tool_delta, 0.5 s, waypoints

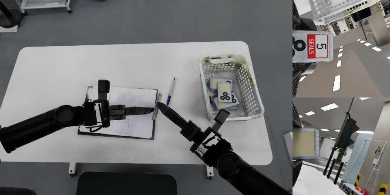R -2 673 277, -74 -13 66, 14 93 34, 57. L -18 682 257, 99 -15 -1, -15 -93 -34, 76. Camera 858, -6 91 41, 100 7 0

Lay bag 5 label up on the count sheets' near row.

R500500500500500500485 L503499502500500501466
